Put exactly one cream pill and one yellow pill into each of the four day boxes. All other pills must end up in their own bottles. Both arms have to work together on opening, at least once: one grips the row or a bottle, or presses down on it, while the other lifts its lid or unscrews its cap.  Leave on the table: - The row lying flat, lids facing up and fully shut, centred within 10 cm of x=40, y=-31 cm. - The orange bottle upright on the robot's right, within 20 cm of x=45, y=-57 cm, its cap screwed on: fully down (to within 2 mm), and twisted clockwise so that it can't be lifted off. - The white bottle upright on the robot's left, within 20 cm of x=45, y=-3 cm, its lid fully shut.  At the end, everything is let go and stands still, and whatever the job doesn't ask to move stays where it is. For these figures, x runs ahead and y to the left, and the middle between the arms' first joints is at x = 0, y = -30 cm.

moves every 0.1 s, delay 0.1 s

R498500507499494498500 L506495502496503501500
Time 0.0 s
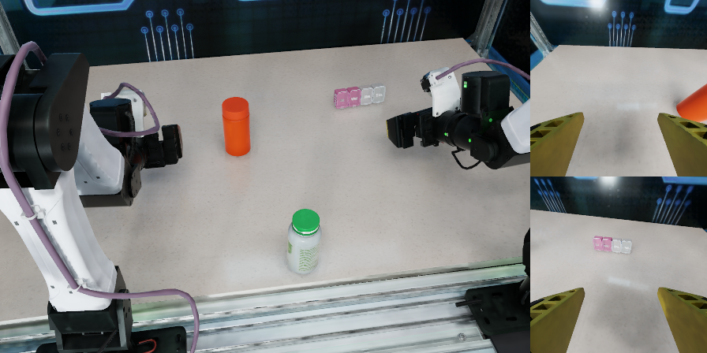C545 R573639432467544584592496538094 L445637418496540592600493507094

R497500514498488497500 L513491504493507503500
R492498533494473493495 L529475510484516506495
R486495549492460491495 L546459517479525509495
R480496556489447489493 L559453516471533512493
R475504549485439487495 L563464506462536514495
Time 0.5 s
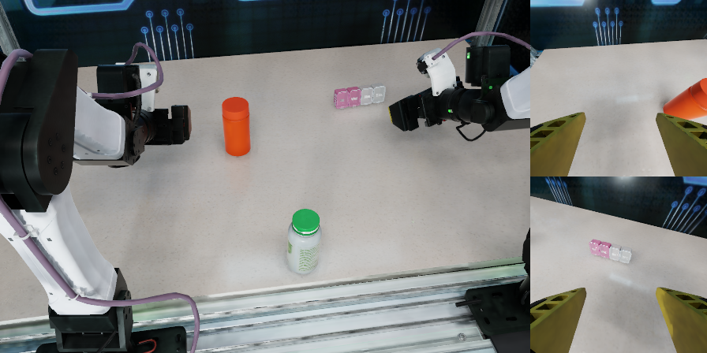C545 R573636448455549574582490557088 L453627425506550587600498494089

R474514534481437486493 L562482493454536515494
R475519521478437487500 L560498485450536517500
R480520503477447490500 L551516477455529514500
R486517495478456493500 L543524473463523512500
R490514482480468497500 L531535471473515508500
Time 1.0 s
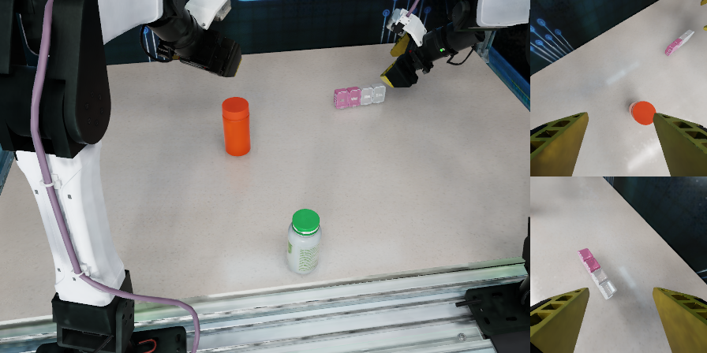C545 R566635475433566535533484593081 L478612435525579556589504455082

R493512469482478500500 L525536479481509505500
R495510461483487502500 L518528486489505502500
R495506466485492503500 L514519494494503501500
R495502478490495504500 L509510496497501500500
R495501485492497505500 L506508497497501500500
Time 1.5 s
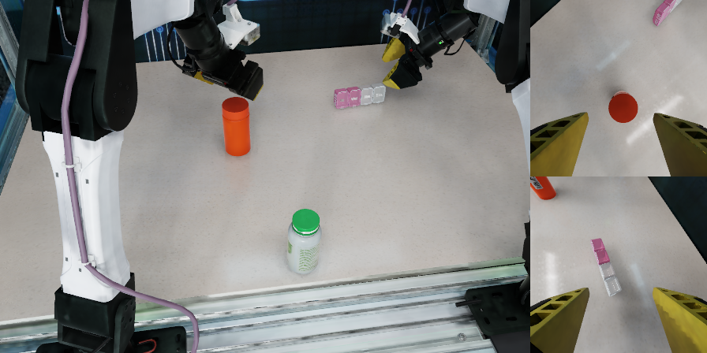C545 R565638473433573514512492599081 L486622429525589539584500446082

R495501488493498505500 L504508498
R495502491494499504500 L503508498
R497502494496499503500 L503508498
R498501497 L503507498
L503506498
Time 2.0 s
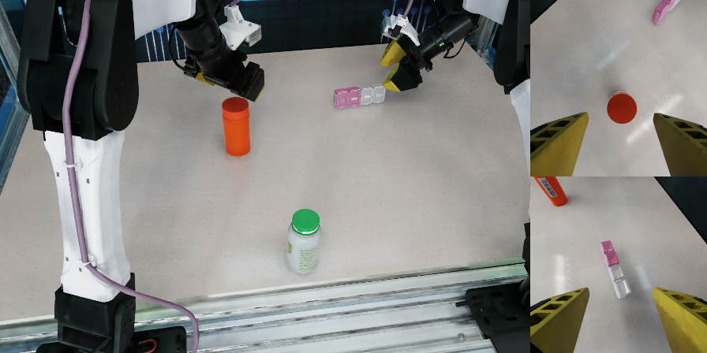C545 R564639470430571508510499600081 L487623429525589538584500446082

L503504498
L502501498
L501500498
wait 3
R499503501 L501503499
R497506501 L501507499
R492514501500501499500 L501515499
R488522501 L500523500
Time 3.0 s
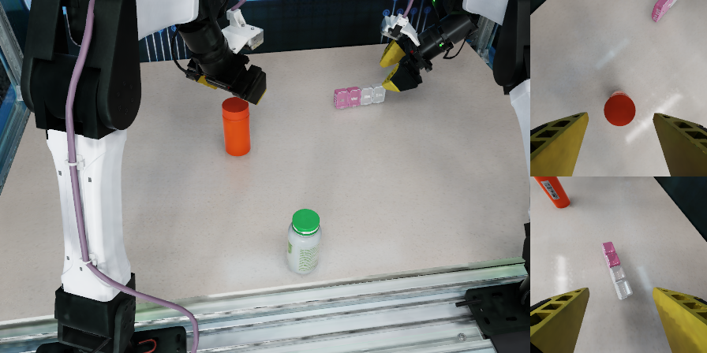C545 R563639470429570507509500600081 L488625429525590537584499445082

R486528501500502499500 L501524502
R482526502 L502520507
R482521504 L503513509504500499500
R484517506503501499500 L503508509505500499500
R488513507503502499500 L502505508504500499500
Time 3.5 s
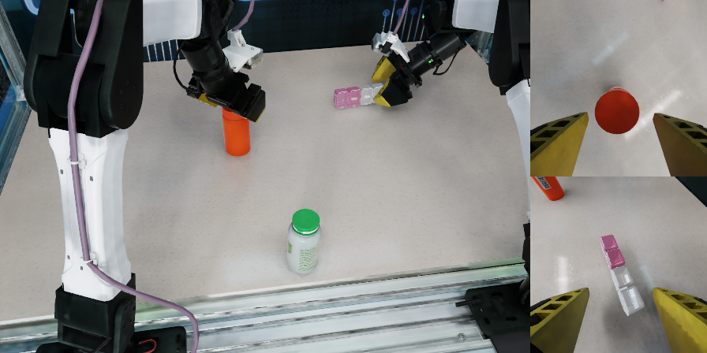C545 R560648469429570506510502599081 L487633427524591533584498445082

R491514504 L502503507504500499500
R494513502 L501501507504500499500
R495511501 L501501507503500499500
R495509500 L501501506
R495510499 L501501506
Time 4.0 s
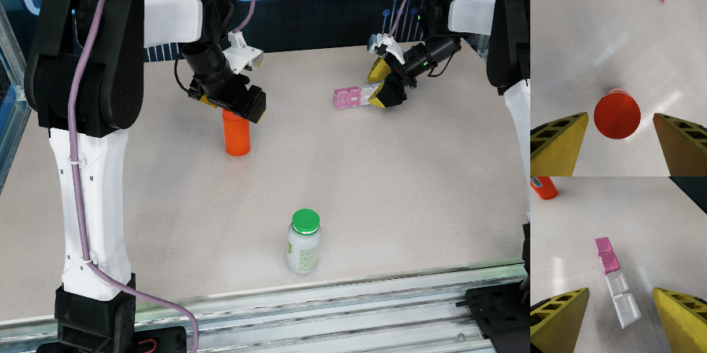C545 R558649470428569509511499599081 L488634427525591534584498445082

R495510498 L501500505
R496508499 L500501503
R498504500
R501502501
R502502501
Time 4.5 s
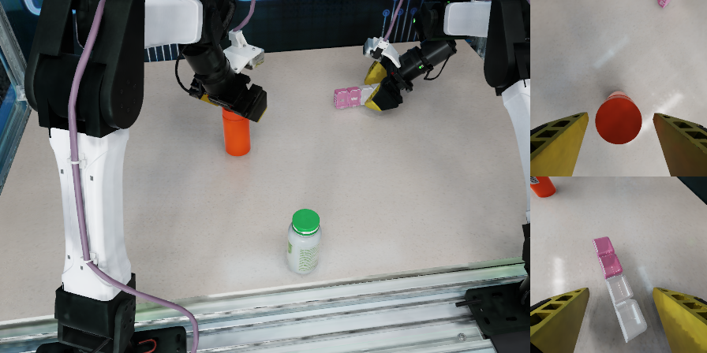C545 R556651470429570508511500599081 L488634429525590536584499445082

hold
hold
hold
R501499500500500500495 L499500500500500501495
R501499500500500500495 L499500500500500501495
R501499500500500500492 L499500500500500501492
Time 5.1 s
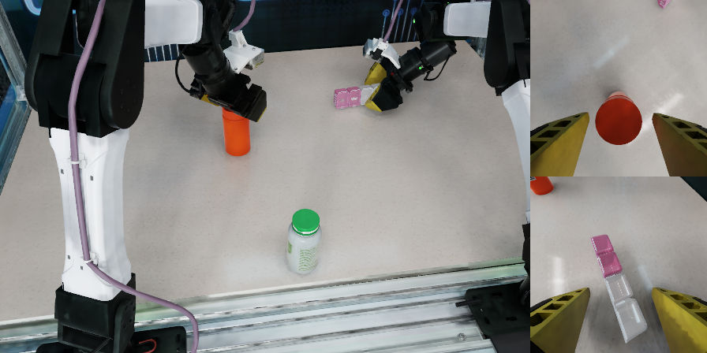C545 R557652470430571509512500599078 L488634429525590537584499445079

R501499500500500500492 L499500500500500501492
R501499500500500500492 L499500500500500501492
R500499500500500500492 L499500500500500501492
R501499500500500500492 L499500500500500501492
R500499500500500500492 L499500500500500501492
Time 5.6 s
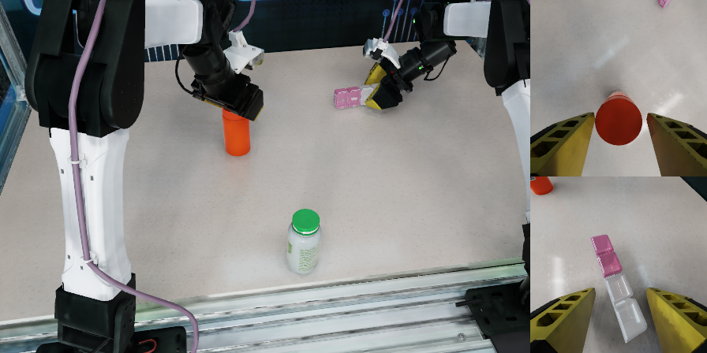C545 R557652470430571509512500599064 L488634429525590536584499445065

R500499500500500500492 L499500500500500500492
R501499501500500500492 L499499500500500500492
R500499501500500500492 L499499500500500500492
R500499501501500500492 L499500500500500501492
R500499501501500500492 L500500500500500500492
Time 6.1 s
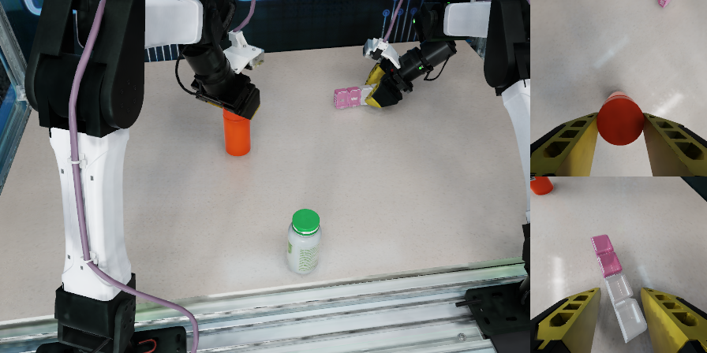C545 R557652470430571509512500599049 L488634429525590536584499445052

R500499501501500500492 L499500500500499500495
R501499501500500500492 L500500500500499500495
R500499500500500500492 L500500500500500500506
R500499500500500500492
R500499501501499500492
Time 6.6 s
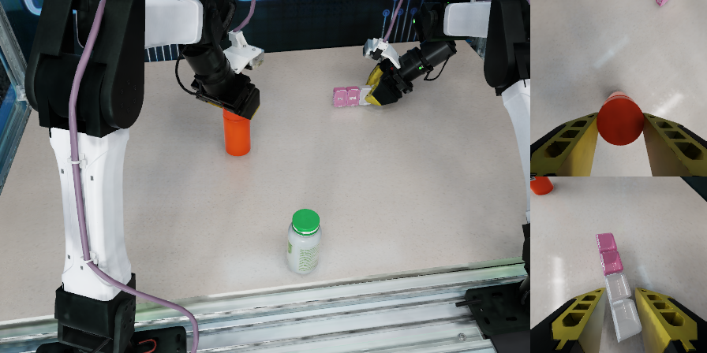C545 R557652470430571509512500599035 L488634429525590536584499445051

R500499501501500500492
R500499501501500500492
R500499501500500500492
R501500500500500500492
R500499500500500500492
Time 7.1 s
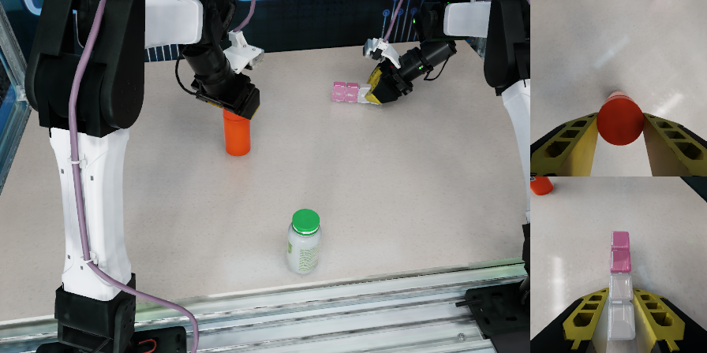C545 R557651470430570509512499599024 L488634429525590536584499445051

R500499500500500500495
R499499500500499500495
R500496500500500500506 L500494500
R500493500 L500489500
R497488496499499500500 L501481493
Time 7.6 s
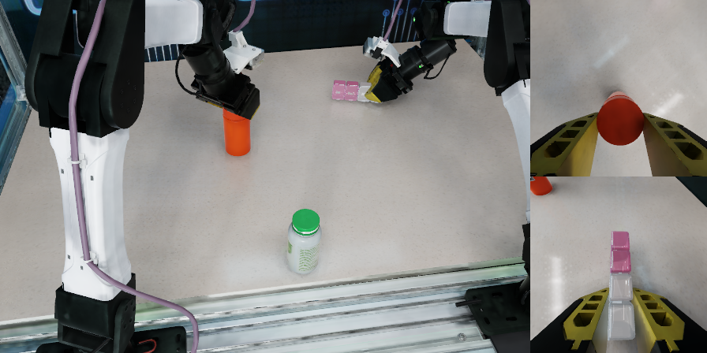C545 R557651471430570509512498599024 L488634429525590536584499445051

R494481493 L502472486
R482480479499496500500 L506472469
R469481466500494500500 L509471453
R454480452501491501500 L512475440
R445476449504489501500 L512481437
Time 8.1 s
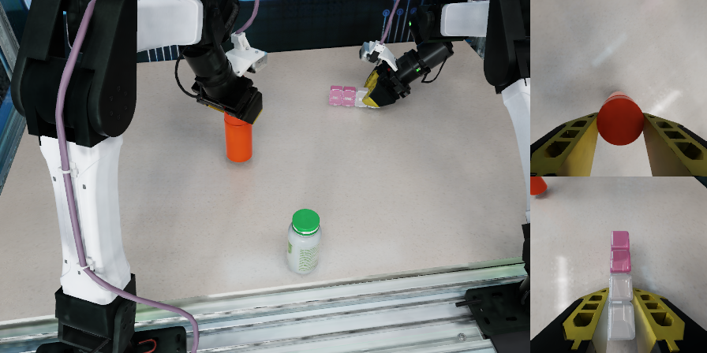C545 R553652464430571504508503600024 L490631419526590534583498444051

R443476451505490502500 L511486440502498499500
R445476455507491502500 L510488442503497499500
R448476456507492502500 L509490450504496499500
R448476457507492503500 L508492455504496498500
R450478459507493503500 L505499472504495498500
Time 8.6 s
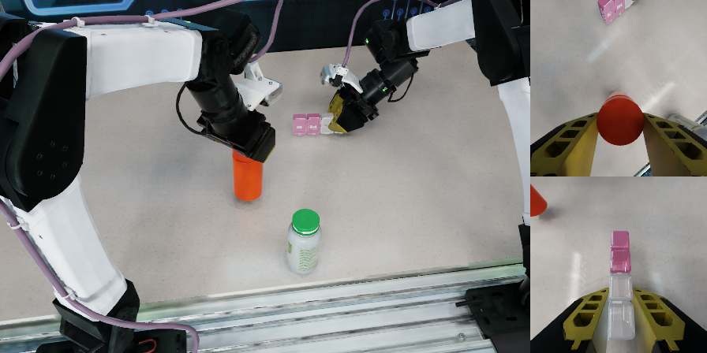C545 R531651441431572490492506599024 L495630393525591532581497442051

R453481461506494503500 L502506486504495498500
R466486474506496503500 L501506499505496498500
R477491485505499503500 L502504505506497497500
R489494497505501503500 L503499506507498497500
R495497500504502503500 L502500504505498498500
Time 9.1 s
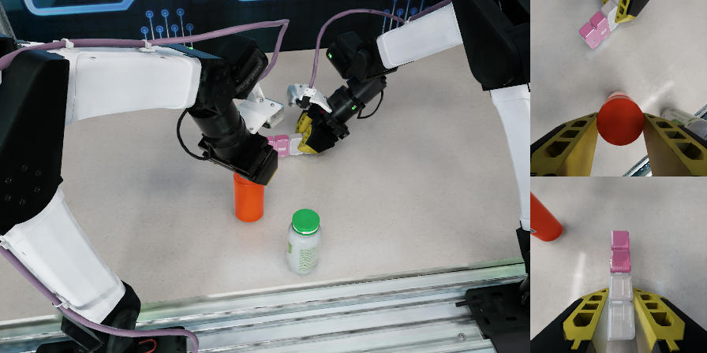C545 R516652427432571484481504598024 L495634387524592532583497444051

R497498500504501502500 L501500502504498499500
R498500499504501501500 L501500502503499499500
R500500498503501500500 L500500501503499500500
R500500497
R500500497
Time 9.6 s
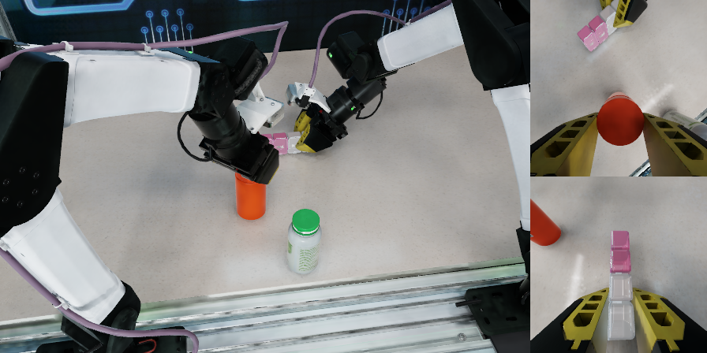C545 R515651428430570487483502599024 L496634388526590534583497445051

R500500497
R500500497
R501500497
R501500497
R501500497
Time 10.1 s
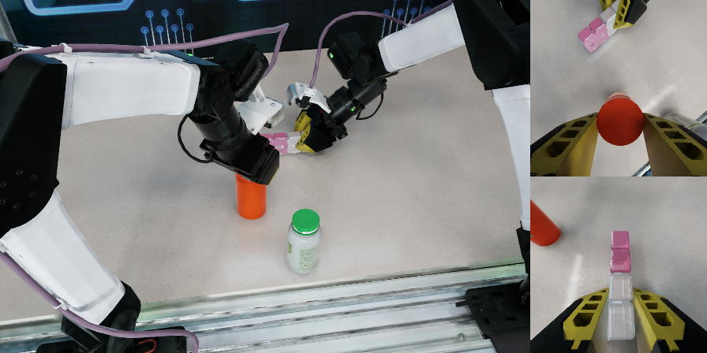C545 R515651428429570488483500599024 L496634388526590536583498445051

R501500497
R501500497
R501500497
R501500497
R501500497
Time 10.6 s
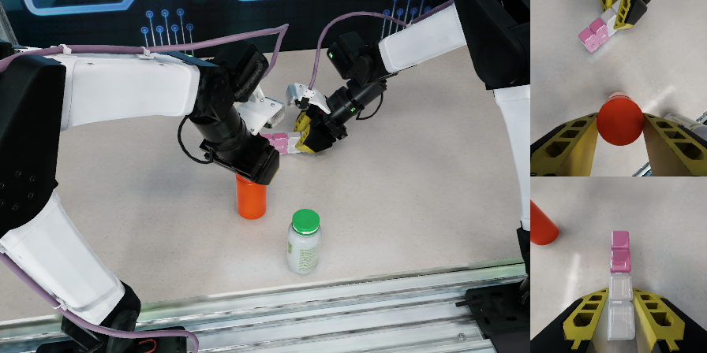C545 R515651428430571490484498599024 L496634388526590536583498445051

R501500497
R500499498
hold
R500499499499499501514 L499499500500500500529
L499500500500500500529
R500498499500499501495 L501499500500500499517
R498497502501499502487 L503497500
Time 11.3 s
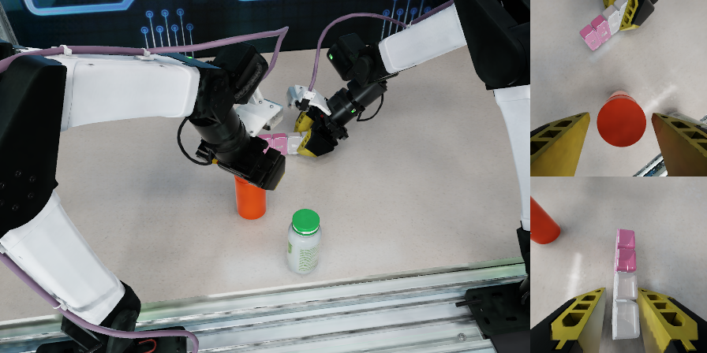C545 R515652427431571489484500599034 L495635388524590536584500446079

R498497502501499502492 L503497500
R498497502 L503497500
R498497502 L503497500
R498497502 L503497500
R498497502501500501520 L503492500
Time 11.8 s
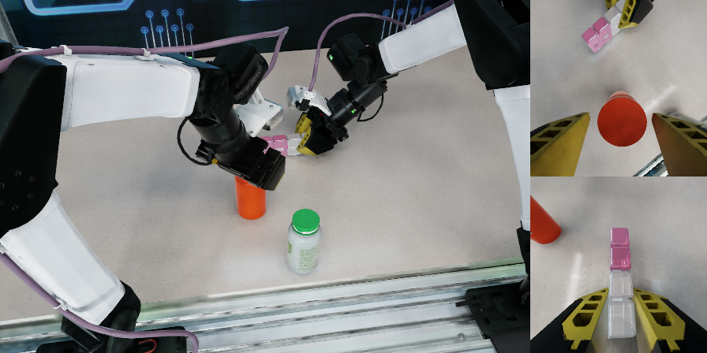C545 R515652427431571488484500599025 L495635388524590536584500446079

R498497502501500501520 L502486500
R498497502501500501532 L502473500
R498497501501500501522 L502461500
R498497501501500501526 L502454503501502498500
R499497502501500501515 L499456502501504498500
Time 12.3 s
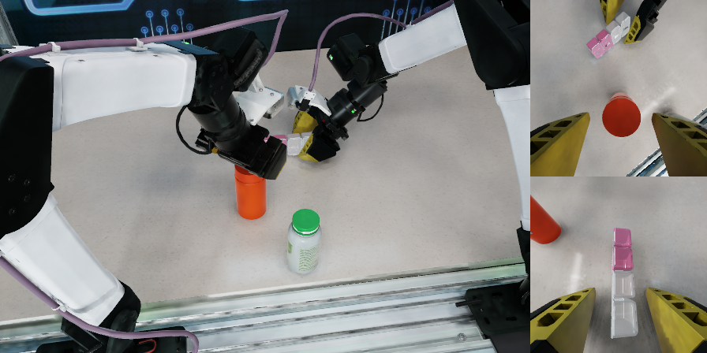C545 R515652427431571488484500599068 L496627389525589539584500446079

R500494502501500501508 L495458510504512496510
R502491502 L493457520508520493510
R508484503500500502500 L492466537517531488510
R514476505500500503500 L496476546523541484505
R522473510500500510506 L501501555530549481500
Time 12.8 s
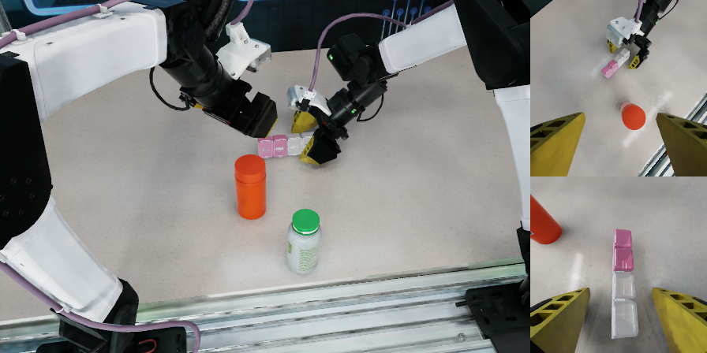C545 R515652426430571488483501599079 L492612398539581544577498436091

R530471517500500516506 L508521562534554478500
R534477522499500521509 L512544555533551479500
R534485520497499525507 L513550547533547479500
R525491512497498522506 L513549536532540481500
R516499505496497518500 L510548531530535482500
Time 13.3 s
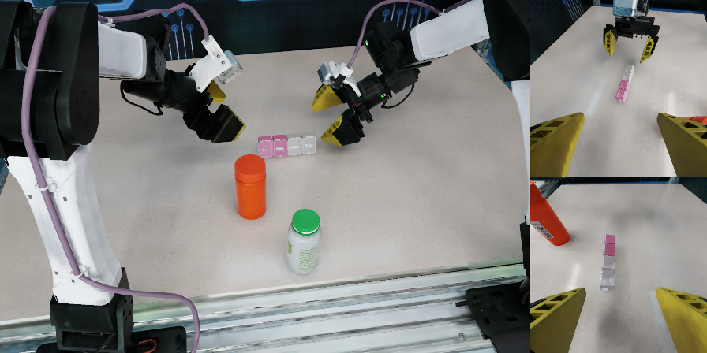C545 R527642435417555489485497599091 L488629418574558534539504408093

R508507499496497511500 L508534524526527486500
R504511498496498506500 L506519521523520488500
R502510499497499503500 L505499514519514491500
R503511500497500501500 L504492509514510493500
R503512500497500501500 L503493505508507494500
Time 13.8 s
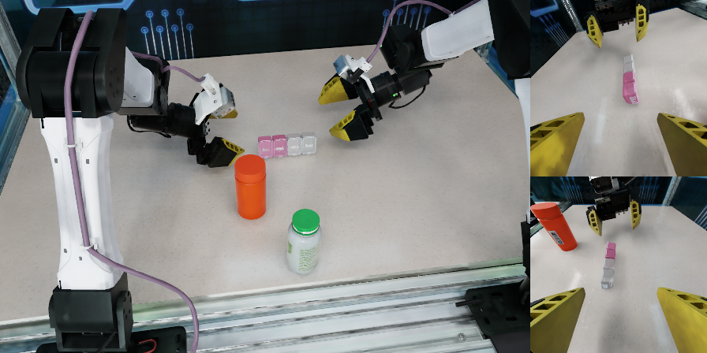C545 R529640435411544487483496598092 L489644424587543525517520404093

R503513500497500500500 L502497503505505495500
R503512501497500500500 L501499503503504495500
R504508502 L501501503502504496500
R503502502 L500501502502503497500
R502498502
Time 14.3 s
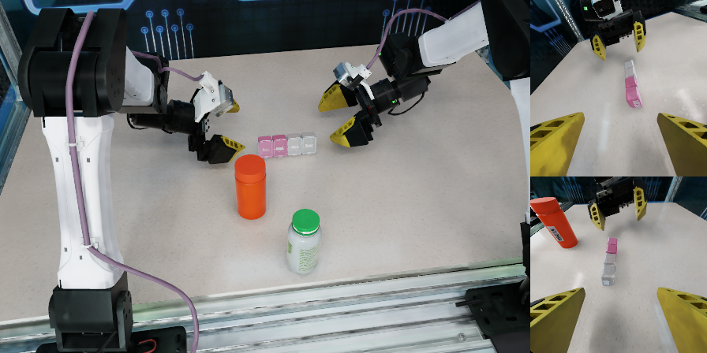C545 R529644435411544485483499598092 L490642426589539523514525404093

R500497502
R499497501
R499498500 L500502499
L500502500
hold
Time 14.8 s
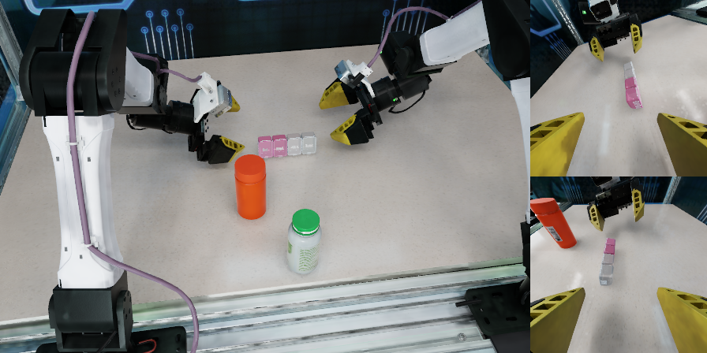C545 R529643436411543486483498599092 L490642425590537522513526404093

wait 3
L508502500506499501500
L516503500513499502500
L528505499519499503500
L539504500523499504500
L544498507519498503500
L541495513514496502500
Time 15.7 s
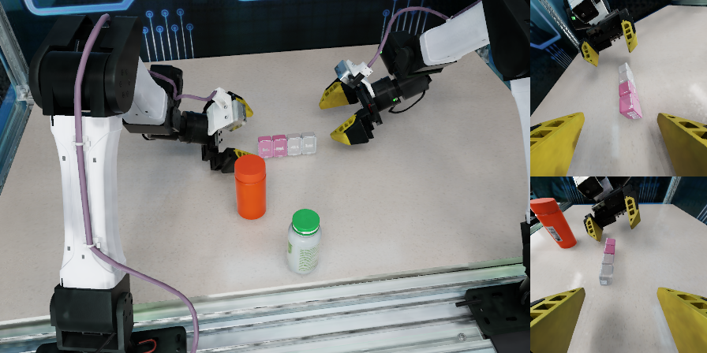C545 R529643436411543486483498599092 L498645424590535525510541409093

L535497516507494501500
L530502514503494501500
L520501513501494501500
L512497513502494501500
L505495512502494501500
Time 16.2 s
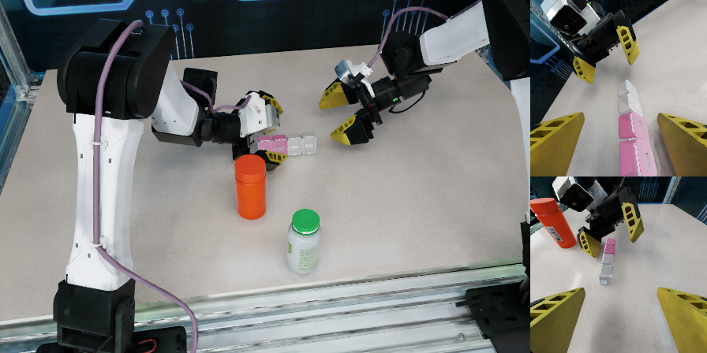C545 R529643436411543486483498599092 L511646426590533527509548413093

L503497509501495501500
L504497507501496501500
L504497507501496501500
L504497507501496501460
L503497505501497501460
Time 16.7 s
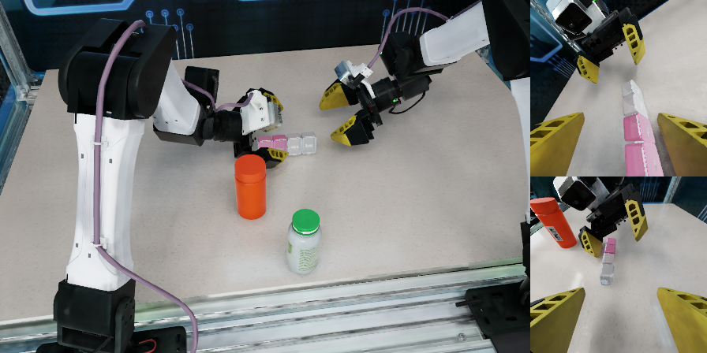C545 R530644435411543485483498599092 L511646427589534530511548413084

L502498504501498500460
L500498503501499500463
L500498502501500500473
L500499500501500500491
hold
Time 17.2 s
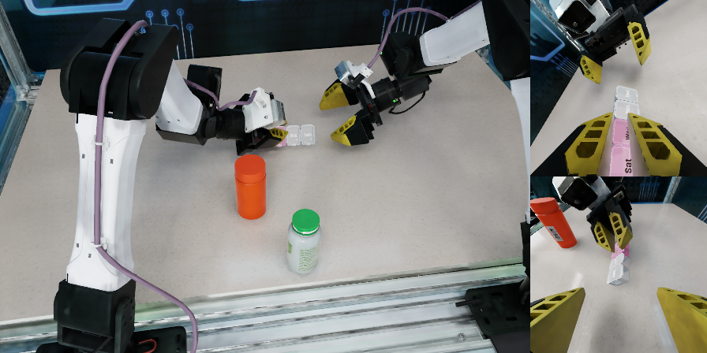C545 R530644435411543485483498599092 L512645429588534532513549414018

hold
L500501498
L497502499494500500512
L494502500489500499512
L489502501479500499532
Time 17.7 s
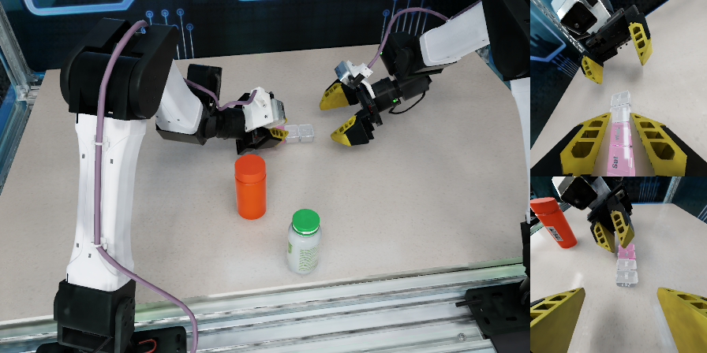C545 R530644435411543485483498599092 L512644429588534533513549414026

L485503501471501498526
L480506499463501497539
L478512494458501497526
L481517487459502497527
L486517481463502497514
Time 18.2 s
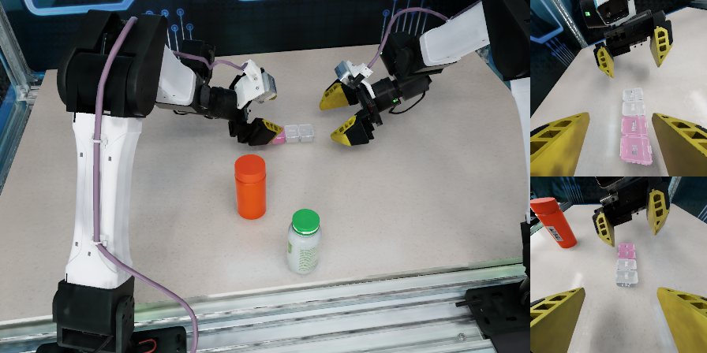C545 R530644435411543485483498599092 L508641436588539526515528405083

L491514478471502497508
L494509479479502497500
L496506483485502497500
L496503488489502496500
L496502490491502496500
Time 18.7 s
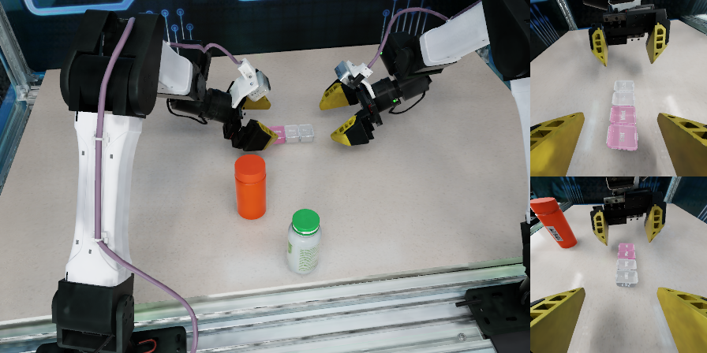C545 R530644435411543485483498599092 L506644433588544517515507401093

L496501491492502496500
L496501492493501497500
L498501494495501498500
L500500496
L501500498
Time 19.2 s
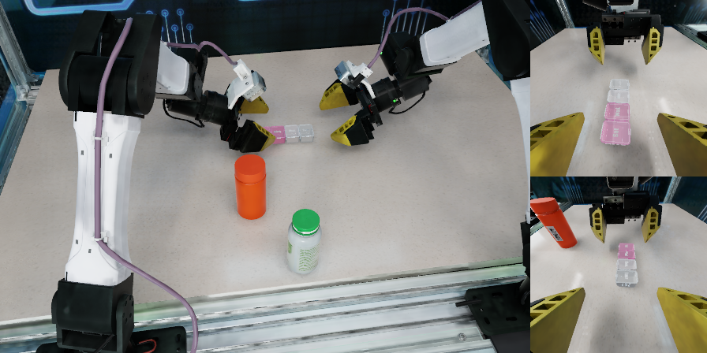C545 R530644435411543485483498599092 L505644431590542513514500401093

hold
hold
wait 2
L499503501501501501500
L499506501501502501500
L497513501501503501500
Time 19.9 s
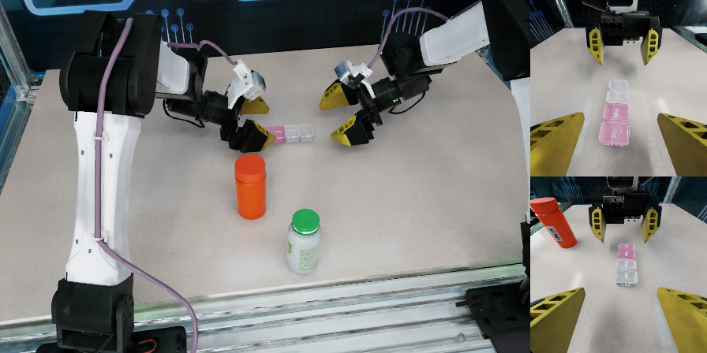C545 R530644435411543485483498599092 L505644431590542512514499401093

L496519499501505501500
L496521498501504500500
L497520496502503500500
L498514496502502500500
L499510496502502500500
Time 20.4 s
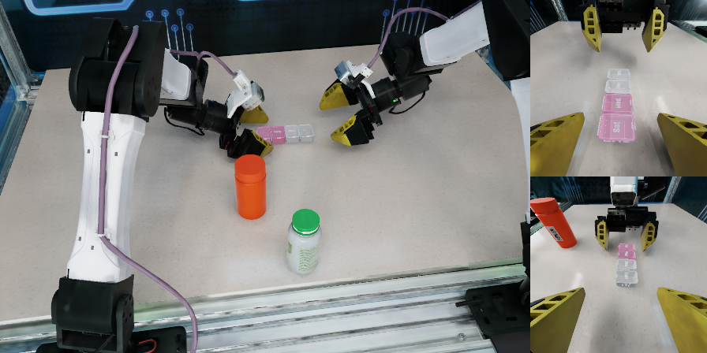C545 R530644435411543485483498599092 L504651432590542509511498401093

L499508496
L499506496
L499504497
L499503497
L499503497
L499503497
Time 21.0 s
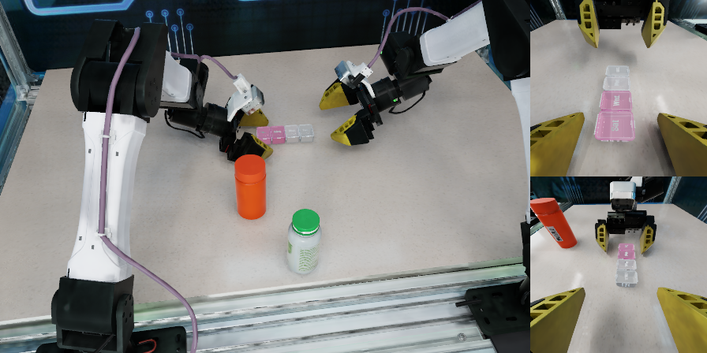C545 R530643435411543485483498599092 L504653431590542508510498400093

L499503497
L499504497
L499504497
L499503498
hold
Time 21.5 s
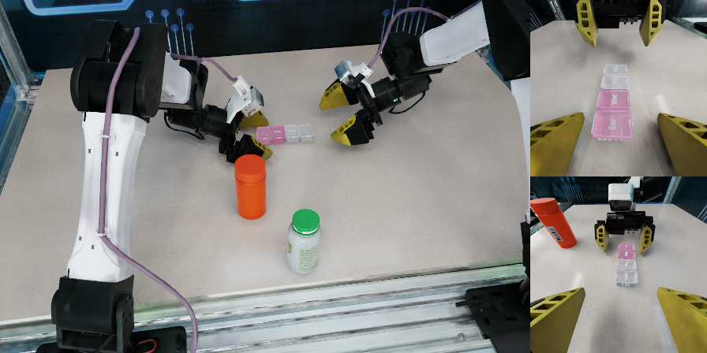C545 R530643435411543485483498599092 L504653430590542507509499400093

hold
hold
L500501500501499500492
L500502500501498500492
L501503499500497500484
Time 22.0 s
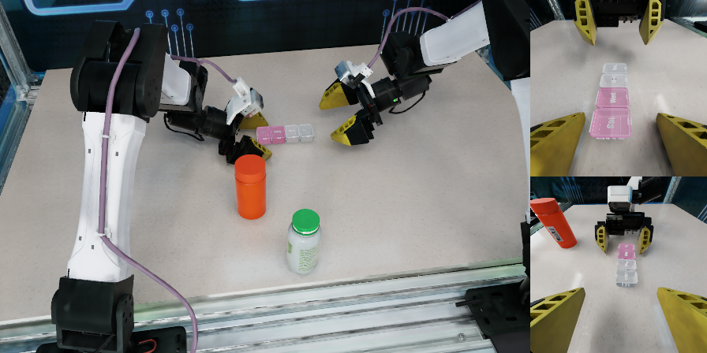C545 R530643435411543485483498599092 L503654430591542508509499400088

L500504499500496501484
L500505500500495503484
L499506502500494505484
L498506504499494506484
L498506505499494507484
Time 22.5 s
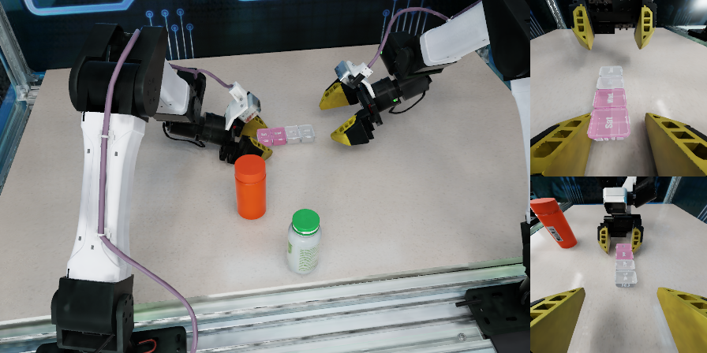C545 R530643435411543485483498599092 L504654428593535508509499400059

L497506505499494508484
L497506505499494508484
L497506505499495508484
L497506505499495508484
L497506505499495508492
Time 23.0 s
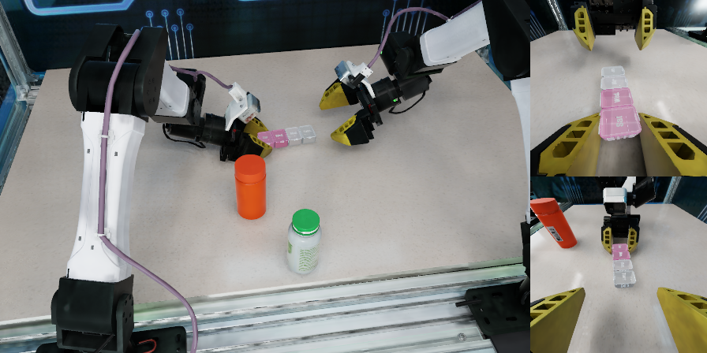C545 R530643435411543485483498599092 L504654428593534508509499400043

L497506505499495508492
L496506505499495508492
L496506504499496507490
L497506502499497505490
L498506501499498504490
